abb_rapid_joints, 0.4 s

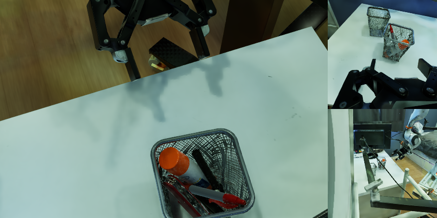R joints -1 22 -10 -148 100 116 3, 435 99 117, 37 80 -47, 93 -35 15, 88. Camera 648 291 557, -34 -32 -88, -69 73 0
MoveAbsJ [-1.2,21.6,-10.3,-148.2,99.6,116.1,3.2], vmax, fine, tool0;
g_MoveTo 88.2;

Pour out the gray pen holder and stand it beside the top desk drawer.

MoveAbsJ [-1.8,30.6,-7.4,-146.1,111.1,111.0,1.7], vmax, fine, tool0;
